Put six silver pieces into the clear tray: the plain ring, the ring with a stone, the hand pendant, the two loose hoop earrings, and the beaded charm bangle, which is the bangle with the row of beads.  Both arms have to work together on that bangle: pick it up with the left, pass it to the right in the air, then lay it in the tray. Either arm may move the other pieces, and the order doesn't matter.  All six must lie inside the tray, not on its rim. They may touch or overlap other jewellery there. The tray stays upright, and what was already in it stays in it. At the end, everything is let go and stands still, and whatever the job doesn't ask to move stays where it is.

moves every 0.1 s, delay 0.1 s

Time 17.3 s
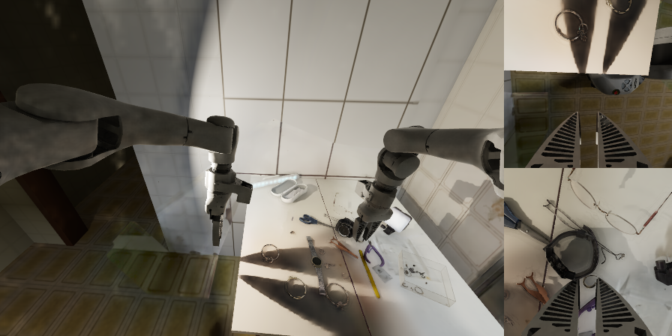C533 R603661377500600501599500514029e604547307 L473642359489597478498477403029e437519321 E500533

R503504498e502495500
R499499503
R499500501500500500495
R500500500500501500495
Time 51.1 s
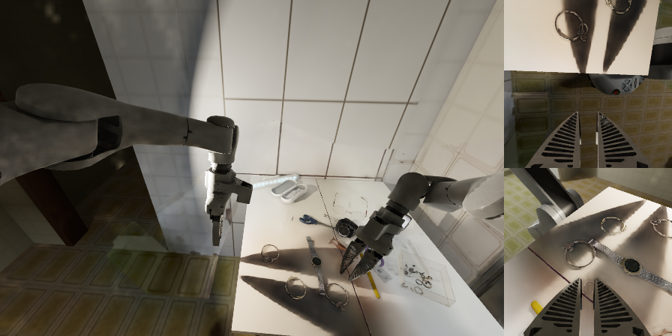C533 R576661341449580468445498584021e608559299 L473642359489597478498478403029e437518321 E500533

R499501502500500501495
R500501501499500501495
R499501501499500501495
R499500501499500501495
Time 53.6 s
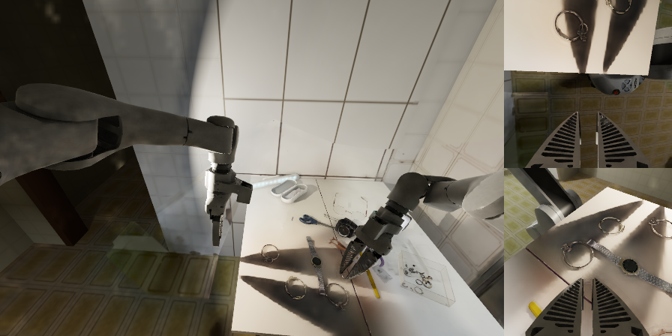C533 R575661342449580469446498584016e608559299 L473642359489597478498478403029e437518321 E500533

R501501499499500500495
R500501500500500500495
R500501500500500500509
hold
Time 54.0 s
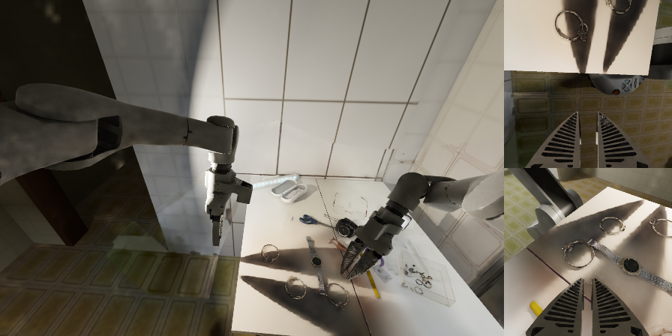C533 R576661341449580469446498584014e609559299 L473642359489597478498478403029e437518321 E500533

hold
hold
R500496500
R500491500
R501483502501500498500
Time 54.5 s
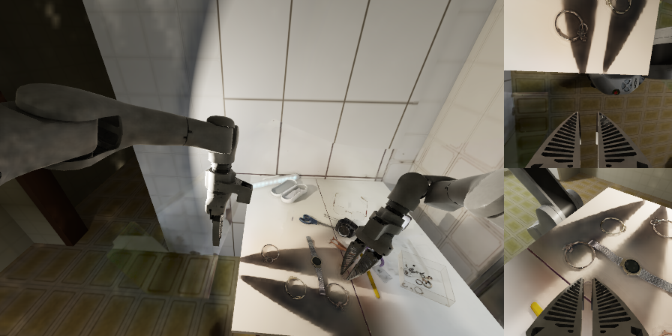C533 R576660341449580468446499584015e609556300 L473642359489597478498478403029e437518321 E500533

R501478503502500497500
R499471507503500499500e514462498
R501472506503500499500e514471493
R510478505503502498500
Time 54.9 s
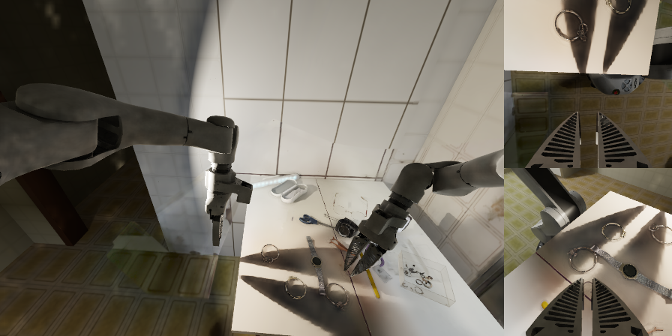C533 R577653340452582469444499583015e614542300 L473642359489597478498478403029e437518321 E500533

R516481505503501497500
R525488502503501496500
R528493503503501496500
R530497502503501497500e510505488
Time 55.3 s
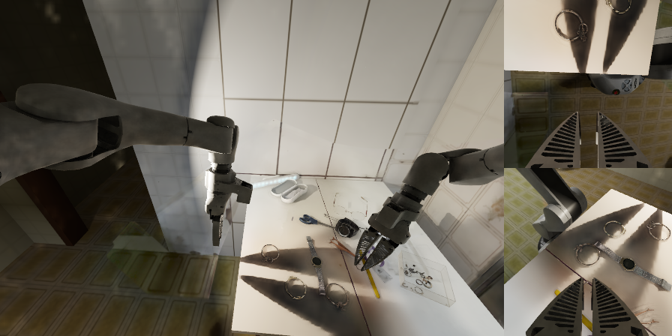C533 R584647340456585472445499584015e618534296 L473642359489597478498478403029e437518321 E500533

R531499501502500497500e509509488
R532501498501501497500
R531501498502500497500
R531500499502500497500
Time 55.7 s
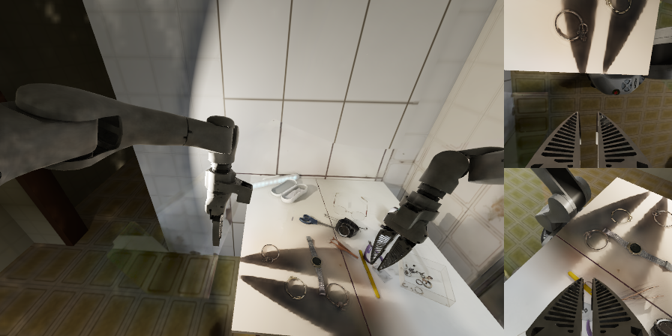C533 R597646340460588475445499584015e621536293 L473642359489597478498478403029e437518321 E500533

R531500499502500497500
R530501499502500497500
R530501499502500496500
R531501499502500496500
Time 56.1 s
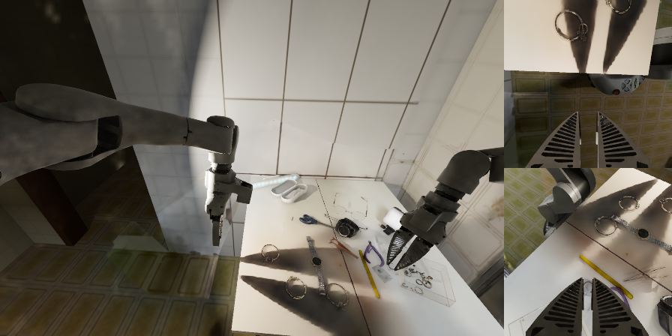C533 R607646340463590478445498584015e622538291 L473642359489597478498478403029e437518321 E500533

R530500500503500497500
R530500499502500497500
R530500499502500497500
R528504498502500497500
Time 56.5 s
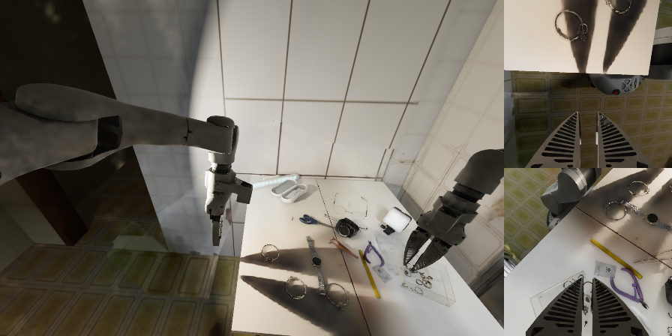C533 R620646340468593481445498583015e622541290 L473642359489597478498478403029e437518321 E500533

R526508498502500497500
R517514498501500497500
R510519497501500497500
R502519500
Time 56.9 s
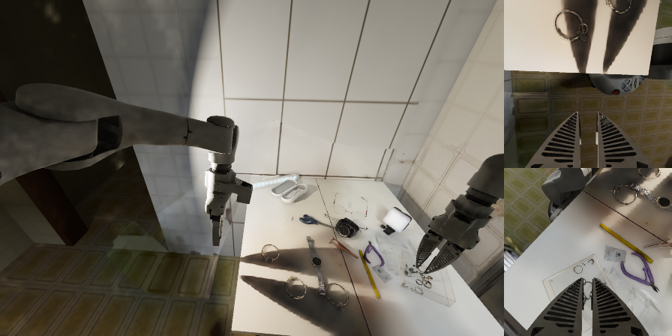C533 R630649340473595484445498584015e620550289 L473642359489597478498478403029e437518321 E500533

R502520499501500498500
R501517498
R501514497
R501508498499500499514
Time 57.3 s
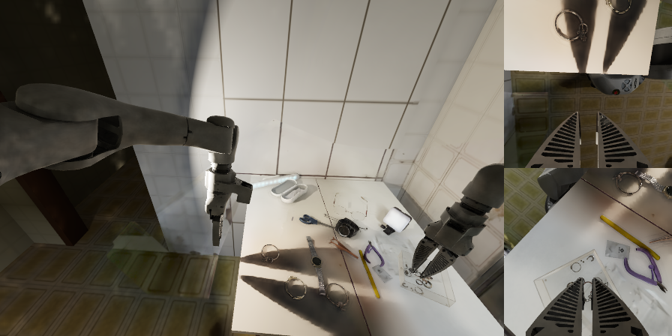C533 R631656340474596486445498584015e619554289 L473642359489597478498478403029e437518321 E500533

R501503498499500500511
R501501500500500500506
hold
hold
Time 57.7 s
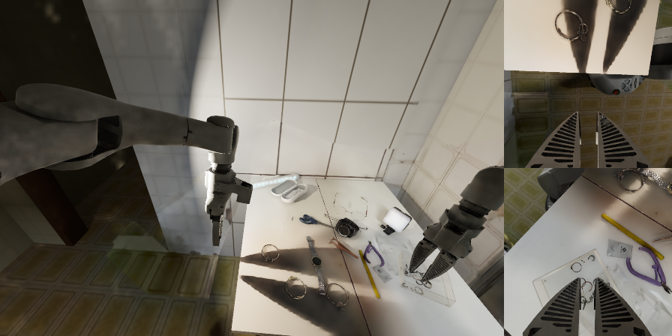C533 R631657339475596486445498584025e619556289 L473642359489597478498478403029e437518321 E500533

hold
hold
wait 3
R499483500 L516502495502498500500
R498466500 L531503490503496499500
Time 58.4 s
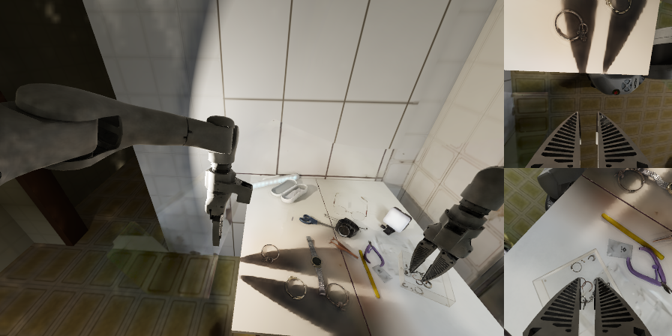C533 R631657339475596485445499584025e620553289 L474642359489597479499478402029e438519321 E500533

R483459506500511499540 L545505484504495499500
R462454518503522499540e529423459 L551507482505494499500e522503503
R447455519502530498535e527445446 L554508479505494498500e524506503
R438456516501535498517e522464443 L553505482506495498500
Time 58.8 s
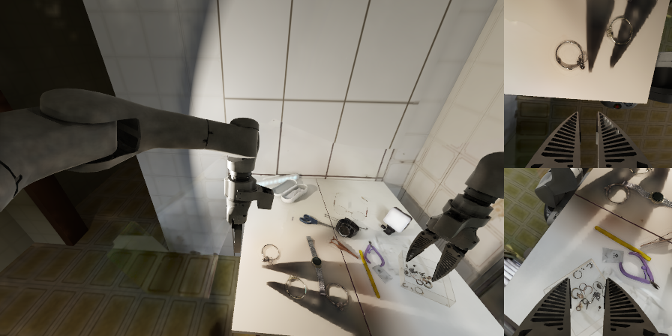C533 R626646339475596486457502590065e627531283 L492643354493599485507485401029e444520322 E500533

R431456514500538498508e516476449 L552507479505495499500
R427455513500539498500e511484459 L552510476504494499500
R425455511499541498500e506487472 L552506485506494499500
R424454508498542498500e502487486 L554503487507494499500e548490492
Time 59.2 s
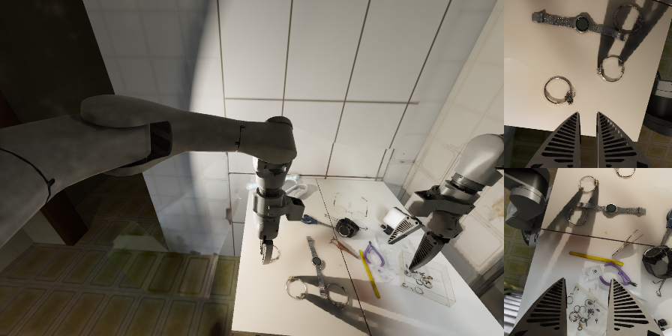C533 R611636343475597494489503599076e632523270 L511646346497599490513491401029e454522322 E500533

R447468502498530498500e501492493 L548509488507495499500e541502492
R470479497498517498500 L544515492507496499500
R489492497499506499500 L527525492503498499500
R497498501 L513531492
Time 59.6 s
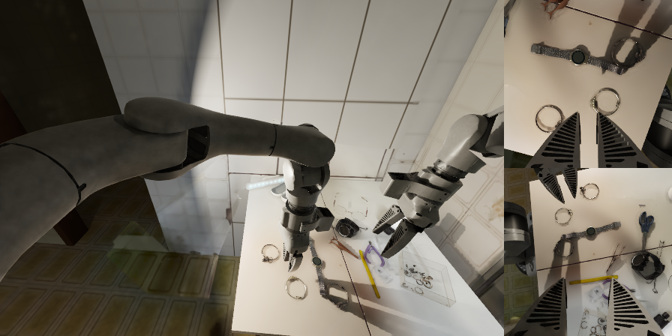C533 R593625345476597501525505597076e632520266 L531651342499600500522500402029e470522319 E500533

R498499501 L505521497e512506496
R498499500 L503507497e507498497
R498499500 L504498501
R498500500 L502499500
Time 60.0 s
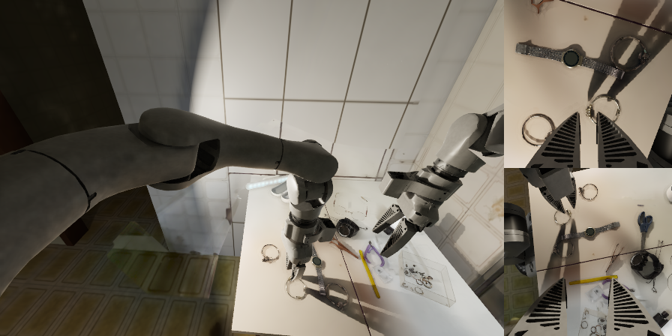C533 R593625345476597502526505597076e632520266 L533657341499600500522501402029e474526318 E500533

R498501499 L502500499
hold
hold
hold
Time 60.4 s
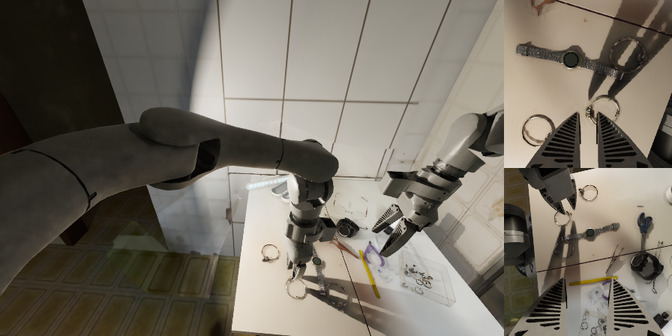C533 R592625345476597502526505597076e632520266 L533657341499600500522501402029e474525318 E500533

hold
L500506500
L501513500
L501513501
L500511500e511495496
L500507501e511491495
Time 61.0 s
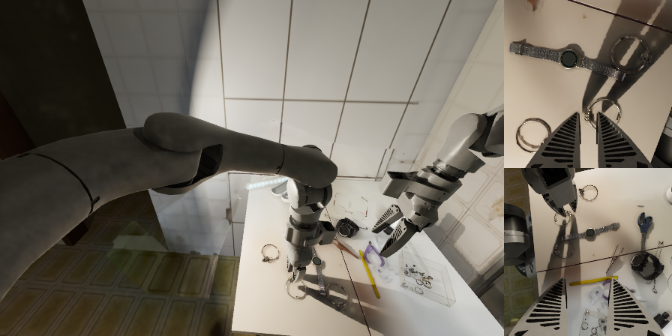C533 R592625345476597502526505596076e632520266 L534660340499600500522500402029e475527318 E500533

L504499505
L502500502
hold
L500501500500500500495
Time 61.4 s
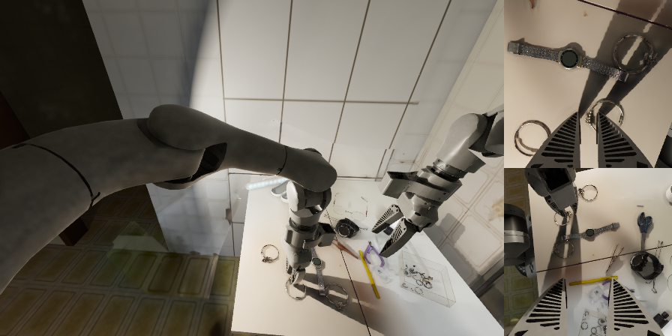C533 R592625345476597502526505596076e632520266 L533662341499600500522500402029e478525317 E500533

L500501500500500500495
L500501500500500500495
L500501500500500500495
L500501500500500500495
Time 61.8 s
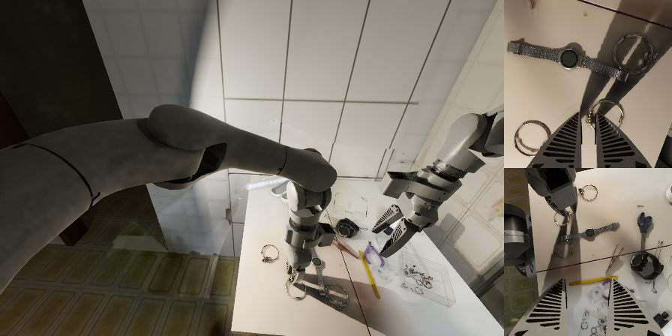C533 R592625345476597502526505596076e632520266 L534662341499600500522500402024e478525317 E500533

L500501500500500500495
L500500500500500500495
L500500500500500500495
L500500500500500500495
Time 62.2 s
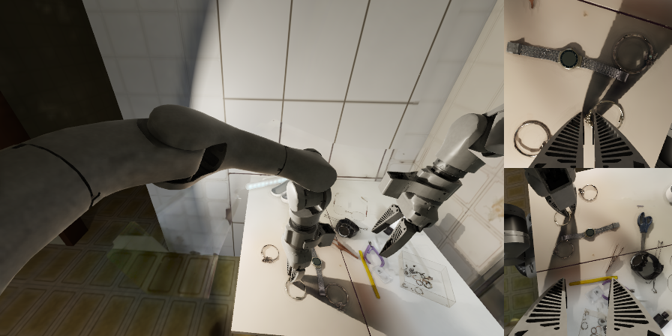C533 R592625345476597502526505596076e632520266 L534662341499600500522500402015e478525317 E500533

L500500500500500500495
L500500500500500500495
L500500500500500500495
L500500500500500500495
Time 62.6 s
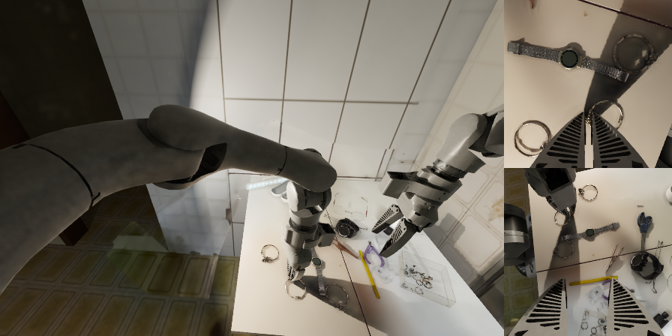C533 R592625345476597502526505596076e632520266 L534662341499600500522500402010e478525317 E500533

L500500500499500500495
L500500500499500500508
L499500503
hold
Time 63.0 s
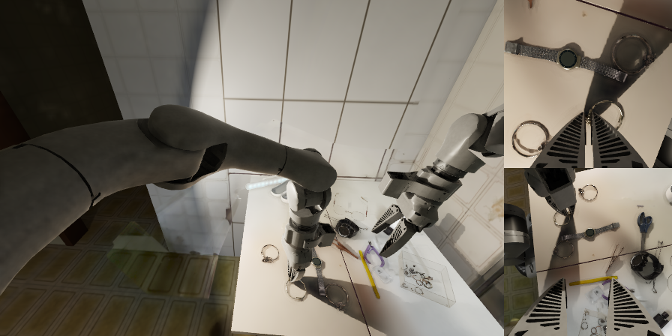C533 R592625345476597502526505596076e632520266 L534662340499600499522499402009e478525317 E500533

hold
hold
hold
hold
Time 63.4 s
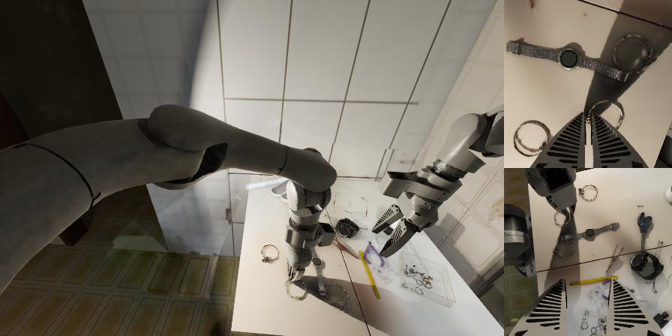C533 R592625345476597502526505596076e632520266 L534662341499600500522500402010e478525317 E500533

R490497499498501505500 L500495500
R481495497497503510500 L500489500
R473492495496504515500 L500476498
R467490494494504518500 L499465498
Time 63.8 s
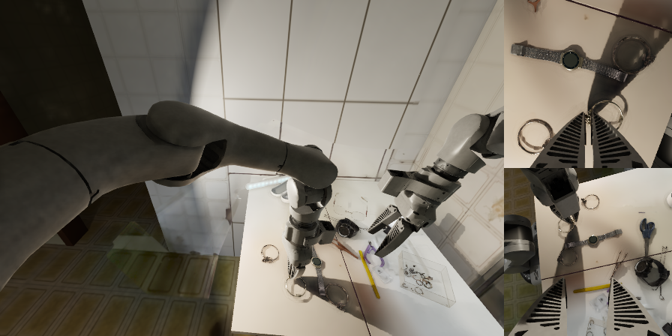C533 R586624344467594500528510595076e633521266 L534659341499600500522500402010e477522317 E500533

R466490494494504518500 L494463500503502496500e476462503
R467493492494504518500 L490465501505505492500e457459506
R466492493493504518500 L489467504509508485500
R467491493493505518500 L489471501511510480500
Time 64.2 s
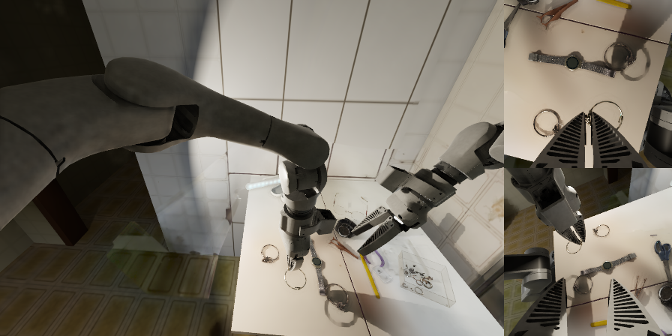C533 R572619341443582495529526592076e633526266 L531646340507600505516503401010e464511318 E500533

R467492492493505518500 L486473499511510479500
R466492492494504519500 L485473498510510479500
R467492492494504518500 L484473498510510478500
R467493492494504518500 L485473496509510478500
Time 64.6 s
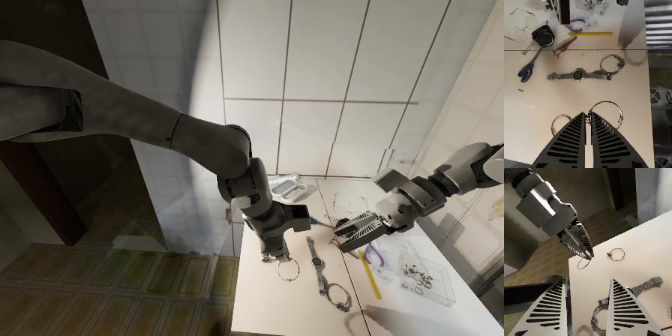C533 R557614338423563493526542587076e633530267 L526636341537591517502518402010e428507315 E500533

R467492492494504518500 L485472495509509478500
R467493491493504518500 L486471497510509478500e424528446
R467492491493504518500 L486470498510509478500e435533441
R467493491494504518500 L484474496509509478500
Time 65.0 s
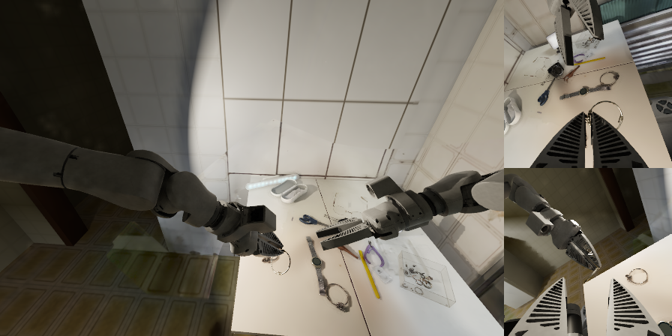C533 R543610336408539495519556581076e632535268 L521625340565573521493534406010e398515299 E500533

R466493490494504519500 L484473498509509478500
R464492488493503519500e496513513 L482474500509509478500
R466494489494503517500e494514514 L482476499510510478500
R468497489494503516500 L482478497510511479500
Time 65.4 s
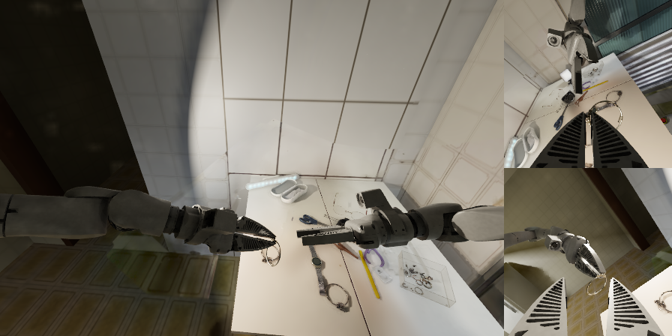C533 R529605334401513499508566575076e631540271 L515613339587546518492550414010e385526283 E500533

R471498491496501510500 L482477497510511479500
R474500492498499504500 L484477495510511479500
R476497498 L485478494510511479500
R476498499 L485479493509512479508
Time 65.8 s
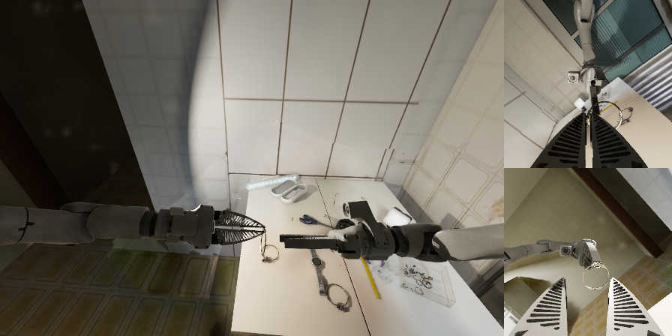C533 R518605331400502501502570571076e629544275 L507602339598515509497566425007e389534289 E500533

R485498500 L492492493504508488500
R494498500 L499504494499503497500
R500500500 L500500500500500500508
L500500500
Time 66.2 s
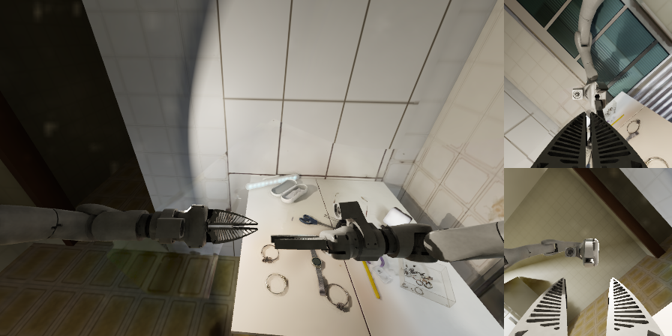C533 R514605331400501501501570571076e628545277 L504599337600501500500571429006e395542297 E500533

hold
L500500501500500500508
hold
hold
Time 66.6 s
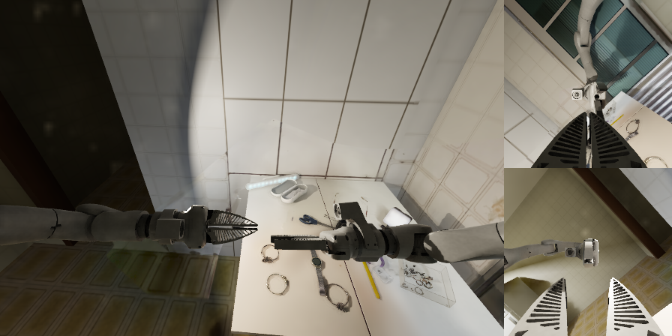C533 R514605331400501501501570571076e628545277 L504599337600502500499571429004e395542297 E500533

L500498501499500499508
hold
hold
L500500500500500500508
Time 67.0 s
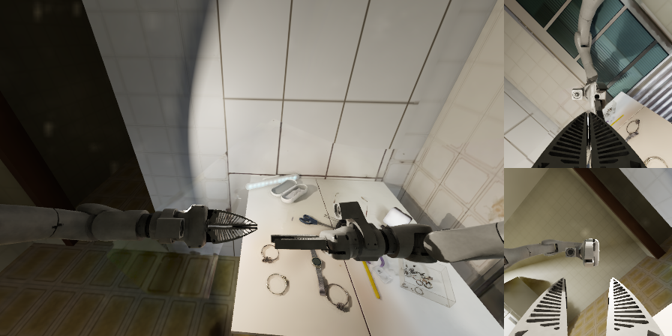C533 R514605331400501501501570571076e629545277 L504599337600501500499571429003e395542297 E500533

hold
R518504503502499494500 L508514501502501513526
R536508507505498488500 L515528502504503525527
R552509512507498483500 L517525509506504530515
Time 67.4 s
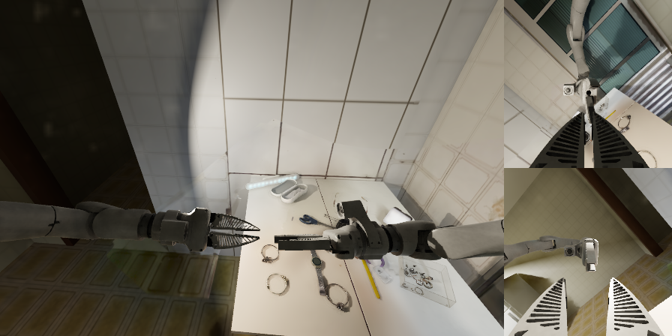C533 R515604328400504499502569572076e628543274 L504602332600509499493570429012e394539293 E500533

R559509515509498481500 L518525510506504531500
R562507518510498481500 L518525510507504531500
R561507517509498481500 L519527508507504531500e514467512
R561508516509498481500 L519529506506505532500e527470523
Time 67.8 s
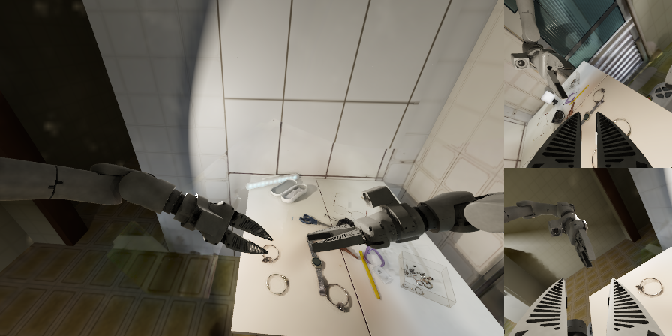C533 R540610332406533496517556581076e631536266 L512617334583556495454562436026e395520295 E500533

R561508516509498482500 L519531503505505532500
R561509516509498482500 L519532502505505532500
R561509515509498481500 L520532502505506532500
R536504510506499489500 L519533502506506532500
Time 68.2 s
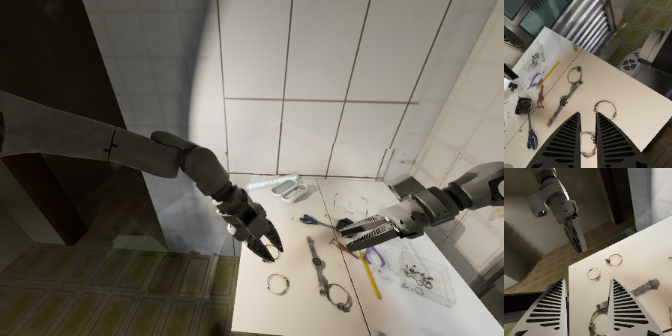C533 R565615338418558498526539588076e632532263 L518631335549587495427537443026e414509307 E500533

R511498505502501497500 L519533503506506532500
R502501499 L517534501505505529500e597510515
R501502498 L517535500504505525500e590523504
R500502498 L512538499502503513500
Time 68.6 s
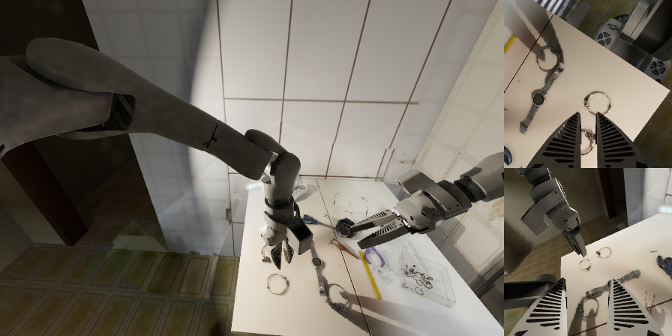C533 R571615340422562501528534590076e632531261 L524644337507600499414506449026e449507316 E500533

R500502498 L510537499501501503500
R500502498 L502523500
L502508501
L501501503
